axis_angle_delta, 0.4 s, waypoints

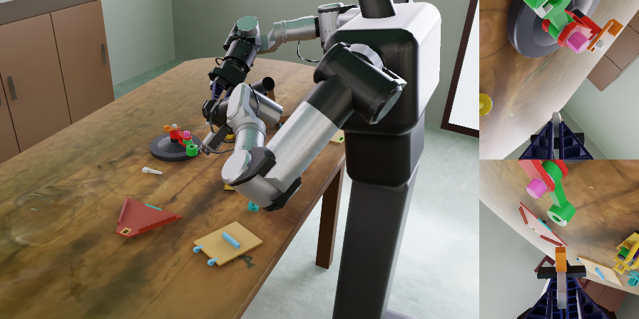R 459 -33 155, 2 84 -55, -68 -39 -62, 20. L 454 16 132, 74 -39 -55, 67 38 64, 7. Camera -241 1130 788, 40 -76 -51, -88 -47 0

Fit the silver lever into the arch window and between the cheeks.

right position: 0.1 1.1 -0.6; rotation: -0.38 -0.47 0.79 0.4; gripper: 2.0
left position: 0.0 -0.1 0.1; rotation: -0.07 -0.97 -0.23 0.1; gripper: 0.0
